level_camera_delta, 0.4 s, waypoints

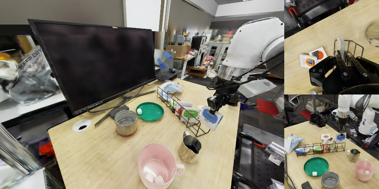R 343 302 361, 1 100 1, -93 1 -36, 14. Camera 444, 1 51 86, 100 -1 0

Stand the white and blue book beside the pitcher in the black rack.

R498532500499500501487
